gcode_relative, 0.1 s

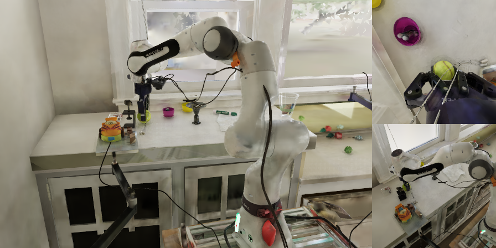R 612 292 27, 0 0 -100, -95 31 0, 60. Camera -773 439 523, 91 -23 -36, -24 -97 0

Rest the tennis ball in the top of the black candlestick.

G91 G1 X0.7 Y0.2 Z17.9 A0.0 B0.0 C0.0 S20.4
